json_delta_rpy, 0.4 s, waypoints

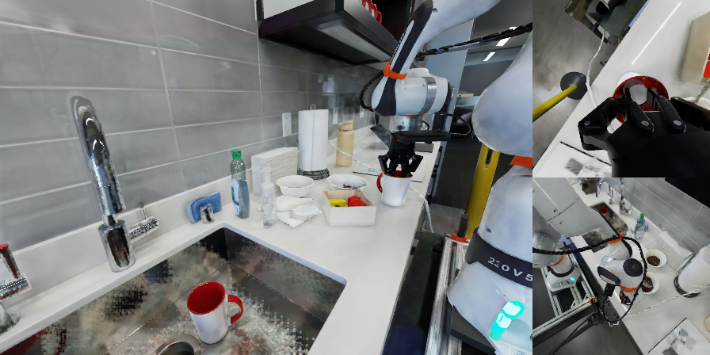R 240 -357 87, -3 4 -100, 77 64 1, 30. Camera 106 452 354, 64 -70 -32, -74 -67 -5

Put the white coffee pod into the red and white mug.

{"arm": {"position": {"x": 0.3, "y": -3.6, "z": -1.0}, "rotation": {"roll": -0.1, "pitch": 0.3, "yaw": -0.1}, "grip": 0.00}}
